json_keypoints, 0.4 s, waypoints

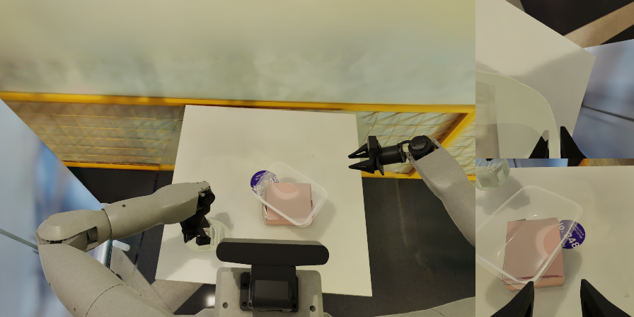R 569 -307 321, 5 85 -53, 100 -7 -1, 34. L 349 252 117, -50 33 -80, -28 81 51, 8. Camera 10 39 1391, 46 3 -89, 3 -100 -2
{"right": {"points": [562.3, -408.4, 383.9, 541.5, -304.7, 321.1, 595.8, -308.3, 320.7]}, "left": {"points": [409.1, 212.7, 212.7, 344.6, 263.4, 123.9, 352.7, 240.2, 109.4]}}

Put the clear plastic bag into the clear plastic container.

{"right": {"points": [562.2, -408.4, 383.7, 540.8, -304.6, 321.0, 596.4, -308.3, 320.5]}, "left": {"points": [434.1, 204.8, 280.8, 353.5, 221.6, 192.9, 365.7, 208.4, 181.7]}}
